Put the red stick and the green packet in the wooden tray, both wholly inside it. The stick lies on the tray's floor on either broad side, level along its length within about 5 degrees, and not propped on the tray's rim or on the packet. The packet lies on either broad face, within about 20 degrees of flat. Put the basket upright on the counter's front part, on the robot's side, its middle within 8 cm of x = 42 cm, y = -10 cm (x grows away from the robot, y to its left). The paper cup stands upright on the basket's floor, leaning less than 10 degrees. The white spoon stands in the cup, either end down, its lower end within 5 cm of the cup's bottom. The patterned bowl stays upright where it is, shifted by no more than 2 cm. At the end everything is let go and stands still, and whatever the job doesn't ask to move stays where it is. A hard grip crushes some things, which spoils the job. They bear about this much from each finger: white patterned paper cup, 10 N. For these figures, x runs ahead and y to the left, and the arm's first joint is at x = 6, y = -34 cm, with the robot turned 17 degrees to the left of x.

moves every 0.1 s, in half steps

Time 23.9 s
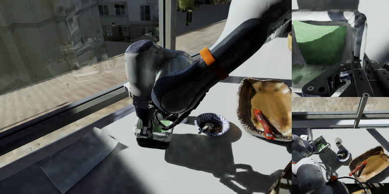C534 R498624371502599511479512403009e598501337

R590432334504460500492
R623444343504458500492
R648458355504456500492
R672480379504456500492
R690498397504456500492
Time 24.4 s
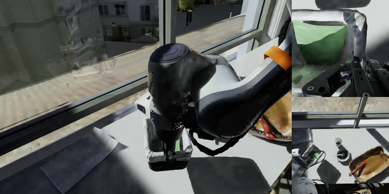C534 R513618342500599511505511401009e612488325

R701512415504460502492
R706520426504462502492
R701530435504464502492
R694538439502464502492
R645556459502472504492
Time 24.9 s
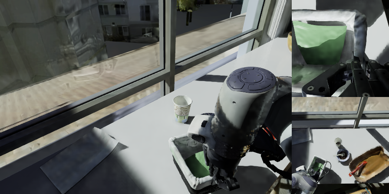C534 R541625329498599511526511404009e628481316

R598570476502482504492
R554568493504490504492
R526566500
R512556501
R506550499
